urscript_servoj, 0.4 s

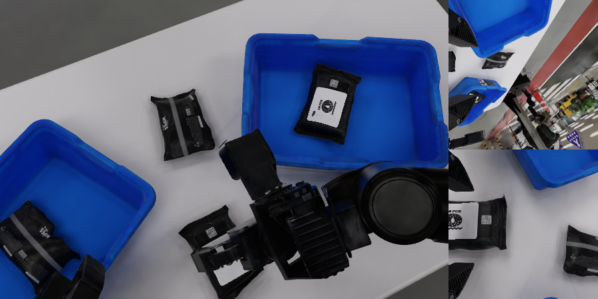R joints -35 -34 63 -100 -104 30 -56, 406 -26 45, 34 24 -91, 12 -97 -21, 91. L joints -5 77 -51 -125 101 -14 -2, 405 161 206, 72 -60 -35, -19 -65 73, 65. Camera 214 66 810, 39 -18 -90, -42 -91 0
servoj([-0.6085, -0.5940, 1.0933, -1.7404, -1.8084, 0.5268, -0.9711]) # right
rq_move(32) # right
servoj([-0.0842, 1.3410, -0.8933, -2.1822, 1.7655, -0.2512, -0.0297]) # left
rq_move(95) # left

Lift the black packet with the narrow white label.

servoj([-0.5828, -0.6365, 0.9603, -1.8205, -1.9282, 0.5230, -1.1466]) # right
rq_move(33) # right
servoj([-0.0696, 1.2331, -0.9250, -2.2032, 1.6882, -0.2890, 0.0322]) # left
rq_move(97) # left
